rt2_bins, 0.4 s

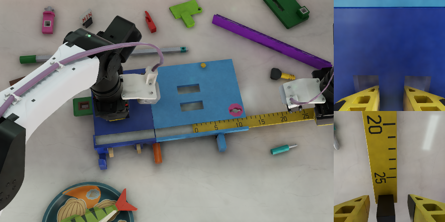R 361 -360 62, 2 0 -100, 99 11 2, 38. L 378 69 41, 5 -10 -99, -99 -13 -4, 21. Camera 3 2 859, 40 -5 -91, -3 -100 4

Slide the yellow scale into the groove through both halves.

0 129 121 125 128 127 129 149 128 128 128 128 128 128 255
